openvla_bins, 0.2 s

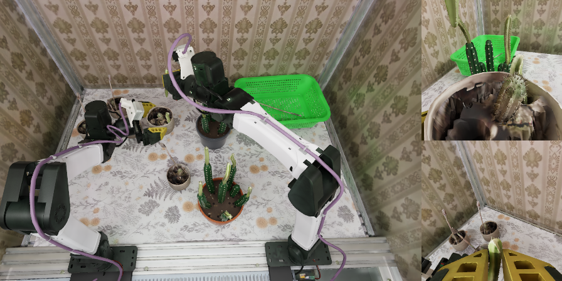R -120 -185 679, -72 -42 56, 70 -45 56, 10. L -167 -69 771, 92 -26 30, 39 79 -48, 83. Camera 840, 2 -54 -84

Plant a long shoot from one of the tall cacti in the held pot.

111 133 124 129 124 122 15 128 128 128 128 128 128 199
